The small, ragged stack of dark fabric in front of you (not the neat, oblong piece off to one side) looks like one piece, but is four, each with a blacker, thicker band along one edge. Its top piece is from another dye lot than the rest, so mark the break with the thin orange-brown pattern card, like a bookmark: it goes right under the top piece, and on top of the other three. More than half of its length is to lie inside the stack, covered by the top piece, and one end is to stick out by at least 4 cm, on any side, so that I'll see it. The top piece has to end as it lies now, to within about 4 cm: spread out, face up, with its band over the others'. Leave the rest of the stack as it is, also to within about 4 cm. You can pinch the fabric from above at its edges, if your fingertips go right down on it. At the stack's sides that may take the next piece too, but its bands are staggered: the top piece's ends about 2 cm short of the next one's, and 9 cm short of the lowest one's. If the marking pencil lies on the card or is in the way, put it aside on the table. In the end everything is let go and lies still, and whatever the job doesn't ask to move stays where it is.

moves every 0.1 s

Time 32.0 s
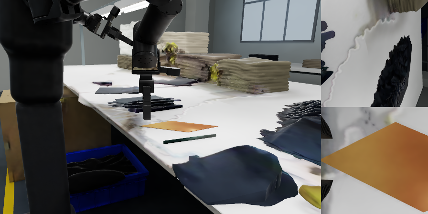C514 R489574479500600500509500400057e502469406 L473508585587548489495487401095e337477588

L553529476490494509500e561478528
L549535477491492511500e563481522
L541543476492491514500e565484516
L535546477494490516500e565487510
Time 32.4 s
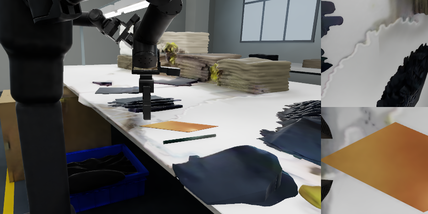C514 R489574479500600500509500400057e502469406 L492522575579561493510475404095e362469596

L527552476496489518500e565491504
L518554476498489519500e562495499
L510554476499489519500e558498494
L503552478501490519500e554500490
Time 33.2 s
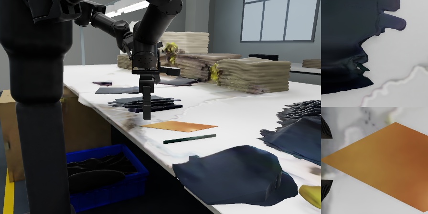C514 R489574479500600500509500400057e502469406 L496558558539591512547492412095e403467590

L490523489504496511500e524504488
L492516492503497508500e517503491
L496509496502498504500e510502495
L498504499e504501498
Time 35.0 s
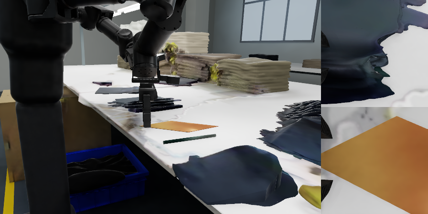C514 R489582479500600500509500400057e502478406 L493571554530594517550500413029e412472585

R500502499 L500502500
R501501500500501500460 L501501500500500500471
R502501499499501500460 L500501500500500500471
R502501499500501500460 L500501498500501500479
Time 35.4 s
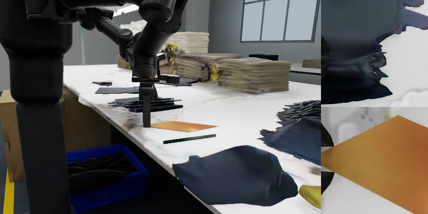C514 R489581479500600500509500400035e501479405 L494570554530594517550500413015e413472585

R501501497500501500465 L498503498500501500485
R501501497499500500465 L497504499500500501487
R501501497499500500465 L497504499499500501488
R501501497 L496505500499500501489
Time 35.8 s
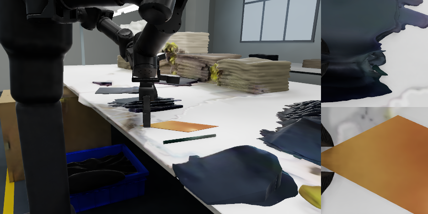C514 R489581479500600501508501400035e501479404 L494570553531594517550500413011e413472585

R501501497 L496505500499500501490
R501501497 L496505500
R501499497 L496503501
R501496498 L495501501
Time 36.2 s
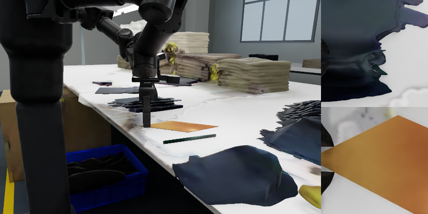C514 R489581478500600500508500400035e501479404 L494570553531594517550499413010e412472585

R501490499e497504491 L494497503
R500485501e497504489 L494492504
R499490502 L498492504
R500489502 L499490504
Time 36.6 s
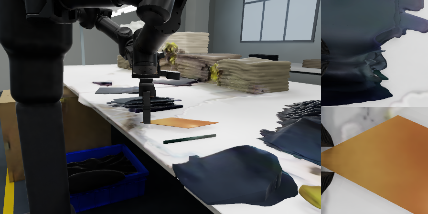C514 R489577478500600499508499400035e500480401 L492568555529594517550500413009e410470586

R500487501 L498489505
R501483502 L498487507
R501488502e498503493 L499490504
R502488502e497504493 L498490504
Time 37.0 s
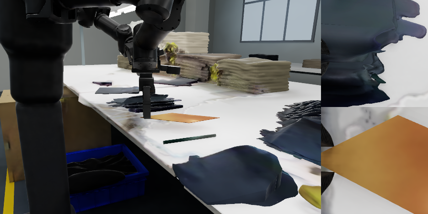C514 R489572478500600499508499400035e500479400 L491565557529594517550500413009e408468587

R500487501 L497489505
R500484502 L497488508
R501486502 L498490506
R501492502 L500494502
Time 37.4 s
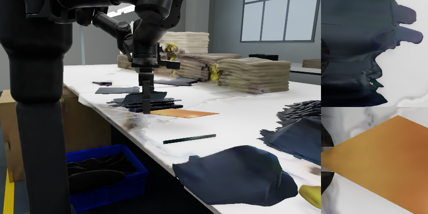C514 R489568478500600499508499400035e500479398 L490562560529594517550500413009e405467588

R501496501 L501496499
R501498501 L501497499
R501498501 L501498499
R501498501 L501498499
R501498501 L501498499
hold
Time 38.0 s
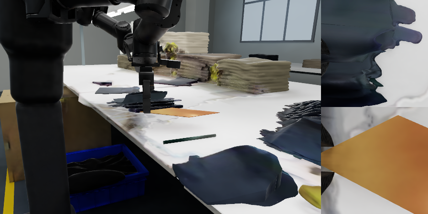C514 R489567478500600500508500400035e500478398 L490561560530594517550500413009e405466589

hold
hold
hold
L498494506e495498502
L493479522e482494507
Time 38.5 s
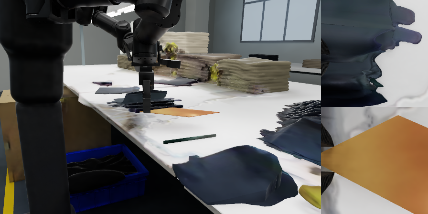C514 R489567478500600500508500400035e500478398 L489559561529594516549500413009e403466589

L487461541500499501492e466491513
L481448554e455490514
L477444555e451491512
L475450546501499498492e456493508
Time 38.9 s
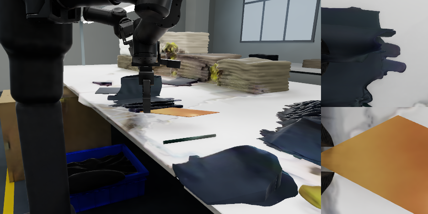C514 R489567478500600500508500400035e500478398 L480540581528595517549501413009e388463594

L482467530e470496504
L493486512e487499502
L499497503
hold
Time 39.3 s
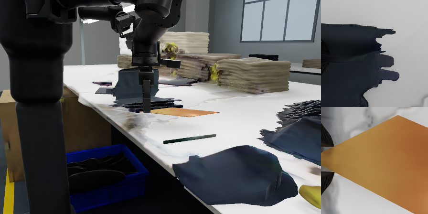C514 R489567478500600500508500400035e500478398 L477534586530594517550500413009e381462595

hold
hold
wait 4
R499501503500499500490e501500503
R498502513501494500490e504501512
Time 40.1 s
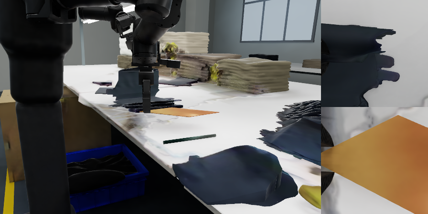C514 R489567479500600500510500401035e500478400 L477534586529594517550500413009e382462595

R495503526501487499490e507501526
R493504538501481499490e509502540
R488505547501477499490e508502550
R483505553501474499490e505502558
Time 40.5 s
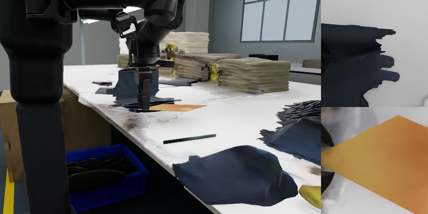C514 R485568492501600501534501406035e503479413 L477534586529594517550500413009e382462595

R475505555501471499490e500502563
R469504555501470499490e495502566
R464503552500470499490e489502566
R461501547500471500490e484502563
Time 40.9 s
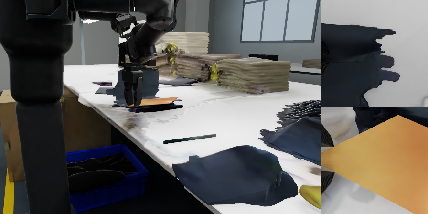C514 R470570516500600502574501433035e501479442 L477534586529594517550500413009e382462595

R461500541499473500490e480502557
R463500534499477500490e478502550
R466500526499481500490e479502541
R474500518499486500490e483501529
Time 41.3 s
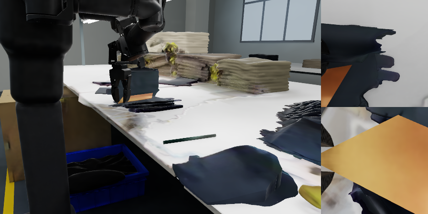C514 R456569528500600500592500460035e493480460 L477534586529594517550500413009e382462595

R484500511500491500490e489501518
R494501505500497500490e495501507
R499501501
hold
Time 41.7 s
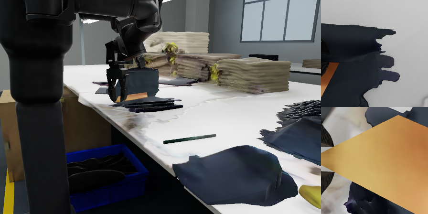C514 R454569530500600500593500464035e491480464 L477534586529594517550500413009e382462595

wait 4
R499505501499500498490
R499510501497500497490
R499510499496500497490
R501508499496500497490e494520504
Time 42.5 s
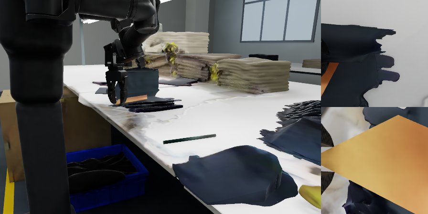C514 R454572530504600496593494465035e489482467 L477534586529594517550500413009e382462595

R500506499e497520500
R496506501
R499502501501500500524
R500501500500500500524
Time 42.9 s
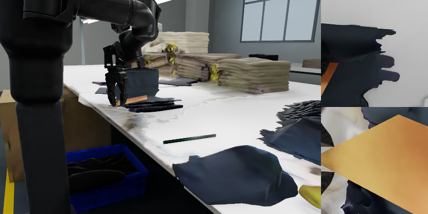C514 R453573530505600495593494464041e488487466 L477534586529594517550500413009e382462595

R500500499500500500522
R501500500500500500511
hold
hold
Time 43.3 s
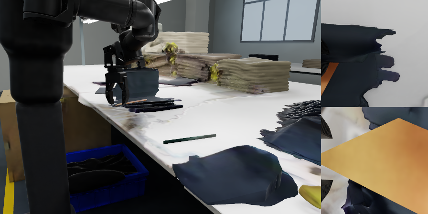C514 R453574530505600495593494465057e488487466 L477534586529594517550500413009e382462595

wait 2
R500495499
R500490498
R499487495501500501522
R500487492502500501522
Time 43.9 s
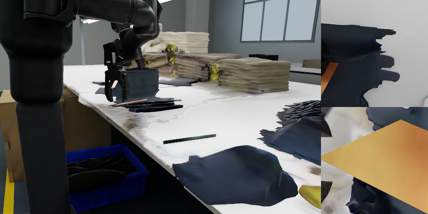C514 R453571529504600495593495464061e489486465 L477534586529594517550500413009e382462595

R500488490502500502518
R499492494502499501508
R500495496501499501517
R499497496501500501515e503492497
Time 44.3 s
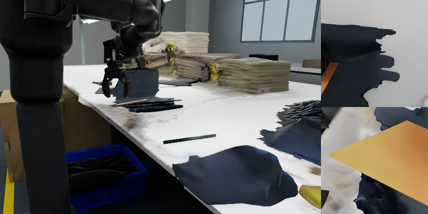C514 R453567526502600498594498465085e492484461 L477534586529594517550500413009e382462595

R501497496501500500512e504492496
R501497495500500500506
R501498495
R501497496
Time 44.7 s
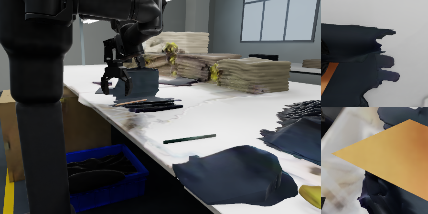C514 R453567524501600498593498464094e493482459 L477534586529594517550500413009e382462595

R500497496
R500497497501500500500
R500497496
R501497496501499501500
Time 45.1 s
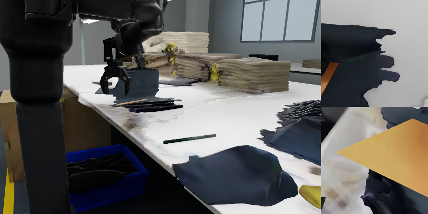C514 R453566523501600499593499464094e494482457 L477534586529594517550500413009e382462595

R501497497
R501497497
R500498498
hold
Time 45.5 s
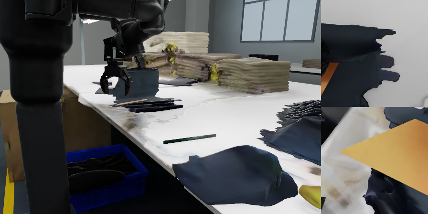C514 R453565522500600500594500465094e495482456 L477534586529594517550500413009e382462595

hold
hold
R505499496500503500500e503498494
R519500486500508499500e510494480
R536501471499515498500e517489463
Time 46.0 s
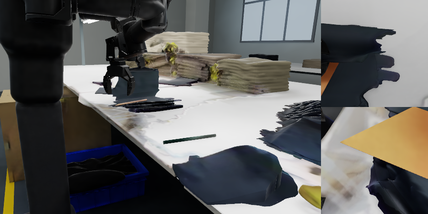C514 R459565518501600500590499457094e498480449 L477534586529594517550500413009e382462595

R546500458499522498500e520485447
R548497448499526499500e518482435
R543495443500527500500e512482430
R534494444500526501500e505484431
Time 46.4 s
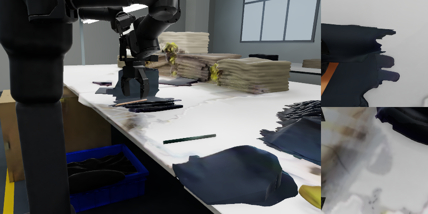C514 R478564498502600499568498427094e503474425 L477534586529594517550500413009e382462595

R523494450501524501500e499488438
R514494462501519501500e495492451
R505496476501511501500e496495470
R501499490500504501500e498498488
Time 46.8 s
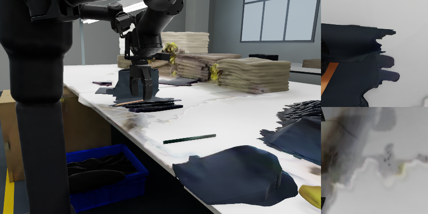C514 R483562485500600500550500413094e502471407 L477534586529594517550500413009e382462595

R499500497
hold
hold
hold
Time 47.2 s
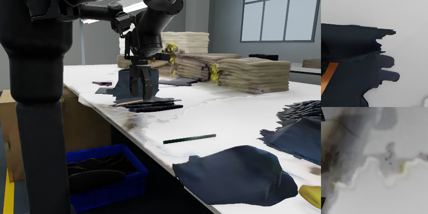C514 R483562484500600500549500413094e502471407 L477534586529594517550500413009e383462595

L505507495e505502500
L516525481e521507498
L528548462501500501492e540514494
L530564443e553522489
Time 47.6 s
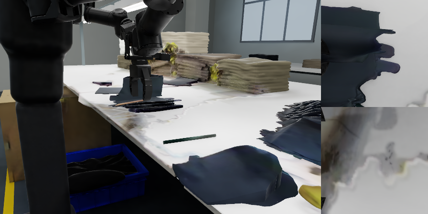C514 R483562484500600500549500413094e502471407 L484543580530594519551501414009e390464594

L526568433e553528484
L517560436498502500492e544529483
L508540454e527521488
L501518480e510509495
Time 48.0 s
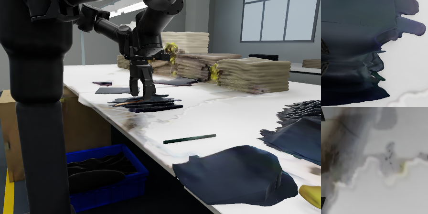C514 R483562484500600500549500413094e502471407 L492565556530594517549500413009e407474588

L500504496
hold
hold
hold
L502505498
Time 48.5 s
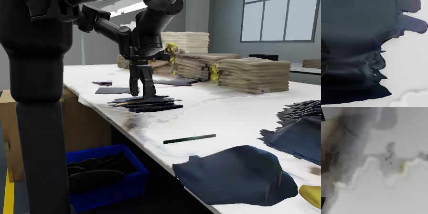C514 R483562484500600500549500413094e502471407 L492566555530594517549500413009e408475587

L503510495
L502508494
L501506497
L502505498
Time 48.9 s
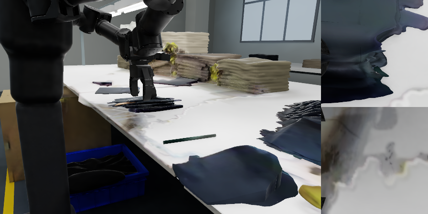C514 R483562484500600500549500413094e502471407 L493569554530594517549500413009e410476586

L501505498499500500514
L500502499499500500513
L500501500500500500511
hold
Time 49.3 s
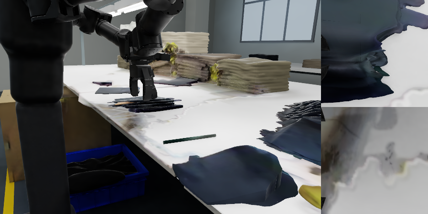C514 R483562484500600500549500413094e502471407 L493569553530594517550500413020e410477586

hold
hold
hold
hold
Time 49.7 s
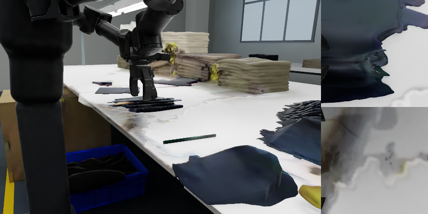C514 R483562484500600500549500413094e502471407 L493570553530594517549500413021e410477586

L500495500
L500490500
L500485499
L501483499
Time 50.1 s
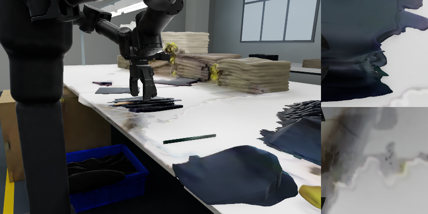C514 R483562484500600500549500413094e502471407 L493566553529594517550500413021e410475587

L501484499
L499485498500500499540
L495485497500500500540
L494485496499500500540
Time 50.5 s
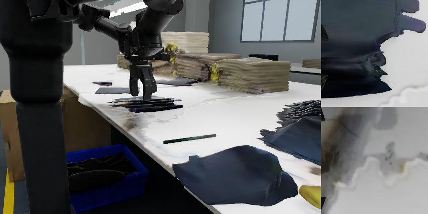C514 R483562484500600500549500413094e502471407 L491561553529594517550501413053e408473587

L495485496499501499540
L496489497500501499536
L494489495500500500525
L492488494500500500512
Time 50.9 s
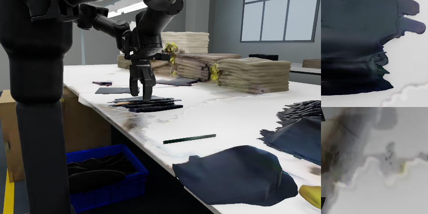C514 R483562484500600500549500413094e502471407 L489557551529594517550501413093e406471589

L492487494
L492487495
L493488495
L493489495
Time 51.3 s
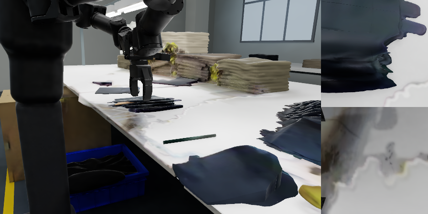C514 R483562484500600500549500413094e502471407 L485553550529594517549501413095e403470590

L491490494
L490489494
L490489493
L493492495
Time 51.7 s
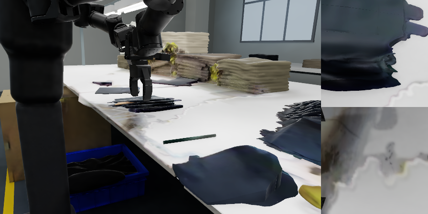C514 R483562484500600500549500413094e502471407 L482550548529594517549501413095e401469591

L497496497e499491500
L500498499e500492499
L501498500
hold
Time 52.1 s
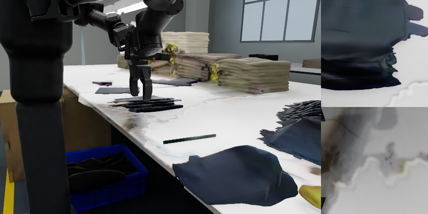C514 R483562484500600500549500413094e502471407 L481549547530594517549500413095e401467591

hold
hold
hold
hold
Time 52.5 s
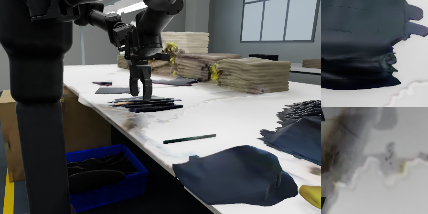C514 R483562484500600500549500413094e502471407 L481549547530594517549500413095e401467591

hold
hold
hold
hold
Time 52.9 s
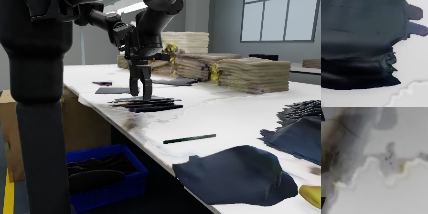C514 R483562484500600500549500413094e502471407 L481549547530594517549500413095e401467591

hold
hold
hold
